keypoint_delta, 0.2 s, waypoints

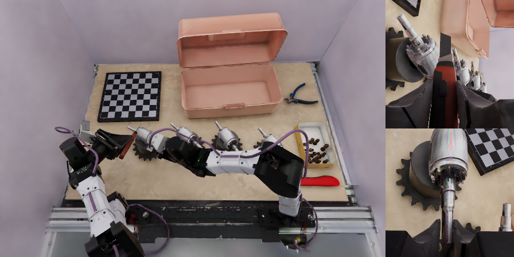R -131 880 392, -66 49 57, 44 -35 82, 16. L -264 810 390, 43 34 84, 45 -88 14, 31. Camera 977, -2 88 47, 100 3 0

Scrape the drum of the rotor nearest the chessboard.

R500500500507494513493506487 L499502502486529494514474502
